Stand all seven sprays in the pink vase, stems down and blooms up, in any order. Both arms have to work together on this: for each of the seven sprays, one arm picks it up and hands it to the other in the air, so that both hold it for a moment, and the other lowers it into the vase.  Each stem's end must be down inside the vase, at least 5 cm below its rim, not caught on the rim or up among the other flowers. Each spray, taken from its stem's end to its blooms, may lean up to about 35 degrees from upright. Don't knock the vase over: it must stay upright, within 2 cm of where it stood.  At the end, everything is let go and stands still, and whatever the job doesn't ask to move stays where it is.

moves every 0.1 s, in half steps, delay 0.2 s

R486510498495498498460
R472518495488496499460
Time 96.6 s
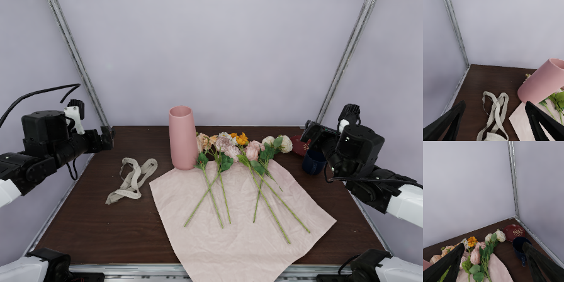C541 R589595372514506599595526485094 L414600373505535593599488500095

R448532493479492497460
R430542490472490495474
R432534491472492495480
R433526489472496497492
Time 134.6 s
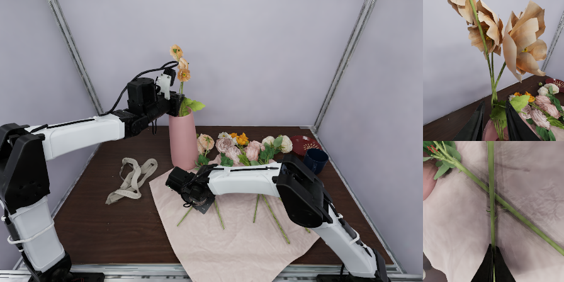C541 R489669354491588547579535450003 L472591416544514589589506455031

R499502503 L505490482
L496498467496502500500
R498492501504500500498 L483502439494502501500
R498484501507500501498 L470496415495502498500
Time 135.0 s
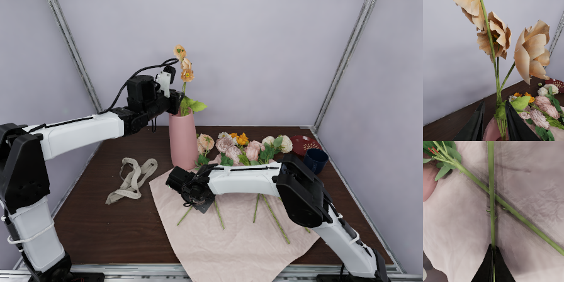C541 R489669354491588547579535450003 L472589416544514589589506455031

R498482501509500500498 L475482421
R502460499518500501498 L476474419
R504440500524500500498 L477480420
R508426499530500499498 L476502419494502501500
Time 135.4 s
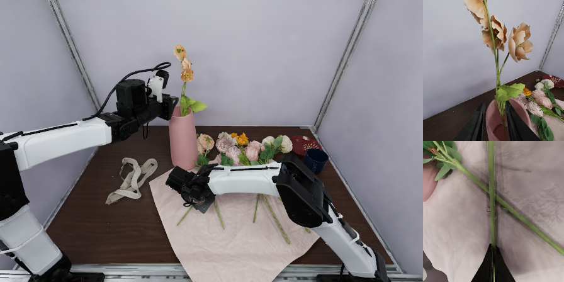C541 R489669354491588547579535450003 L467588407544515589589506455031

R519404494538498500498 L484496413493506499527
R525382493545496502498 L493486408497510497527
R528370494547496503498 L503486406496512495517
R525362497551494505498 L517488407496516495500
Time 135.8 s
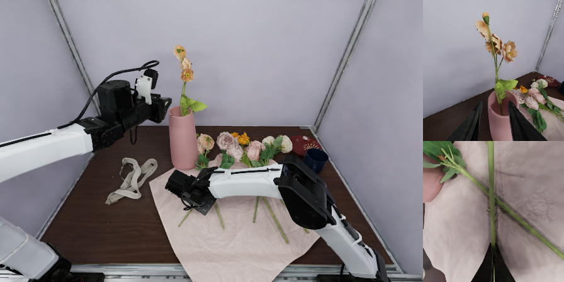C541 R490668353493585552580536452003 L463584397545513589589506454040

R526368499553492505498 L527488409496520495500
R534380498551492501498 L533492413494520496500
R532384498551492501498 L538492415494522496500
R530382499551492501498 L541492416493522494500
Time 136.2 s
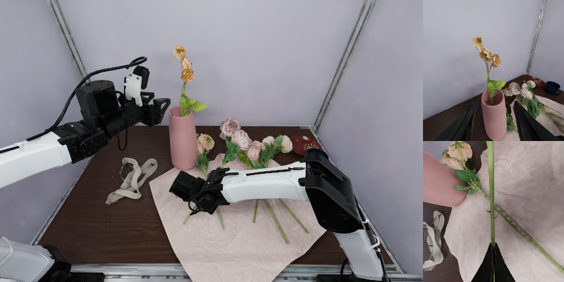C541 R495656352491575566581544461002 L464576384551507586586504449058

R528384498551492501498 L541492417495524494500
R526382499551490501498 L545492420495524494500
R526384499551490501498 L551488424496524495500
R527388501551490501498 L555488427496524495500
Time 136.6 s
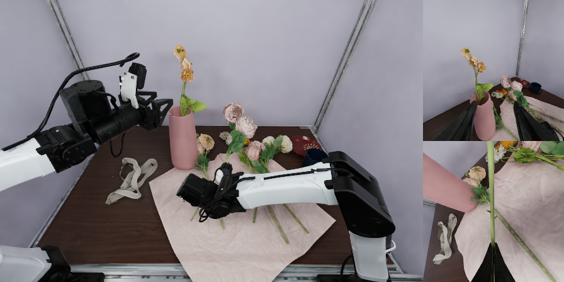C541 R500646352489561579583549474002 L470569370561502579579502439058

R529380500555488501498 L570474426498528495500
R530372499559486499498 L582454423500532491500
R529374500559486499498 L584440429503530488500
R522376501555488501498 L584444442503528488500
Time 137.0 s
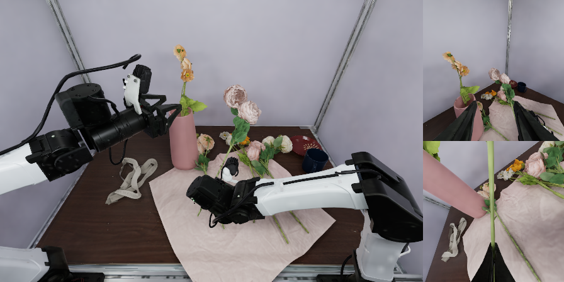C541 R505637352484545588586551490002 L479565358571499571571501429058

R518384501552488503498 L580458453501526488500
R521390502553486500498 L572462461502524490500
R526390504555482499498 L565458459501522488500
R529384506558480498498 L546464466502518490500
